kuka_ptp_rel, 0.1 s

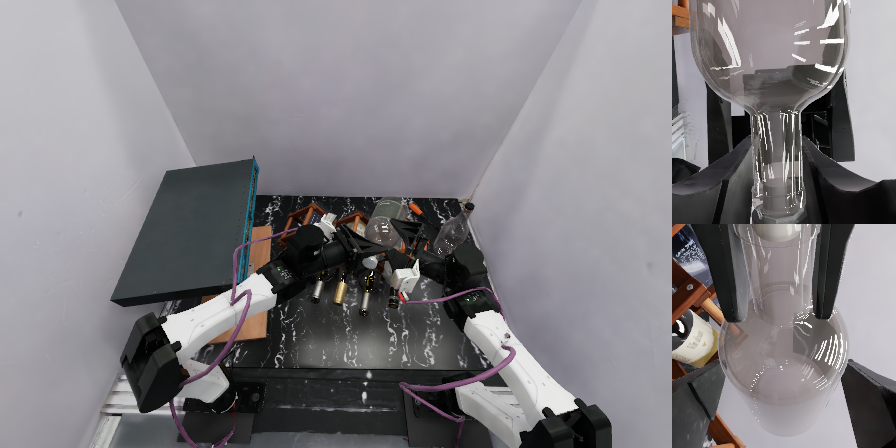R joints 13 61 42 20 -48 -77, 325 -119 324, 48 88 -1, 17 -8 98, 87. L joints -45 84 67 9 17 -92, 270 -83 336, 46 -88 -14, 15 -8 99, 30. Camera -83 27 875, 63 -1 -78, 2 -100 3

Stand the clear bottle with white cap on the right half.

R: PTP_REL {A1 -0.11, A2 0.04, A3 0.03, A4 -0.01, A5 -0.10, A6 -0.01}
R: GRIP(70.3)
L: PTP_REL {A1 -0.01, A2 0.03, A3 0.06, A4 -0.03, A5 -0.01, A6 0.00}
L: GRIP(13.3)
